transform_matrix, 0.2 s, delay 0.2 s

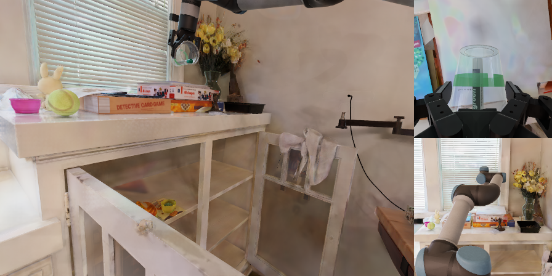R 878 -299 227, 22 -11 -97, -44 -90 0, 74. Camera 384 488 63, 40 -90 -19, -91 -42 6
matrix: 0.867 -0.445 0.224 0.878 -0.431 -0.896 -0.111 -0.299 0.250 -0.001 -0.968 0.227; gripper: 0.074

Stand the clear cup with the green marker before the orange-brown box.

matrix: 0.867 -0.445 0.223 0.874 -0.431 -0.896 -0.110 -0.298 0.249 -0.001 -0.968 0.241
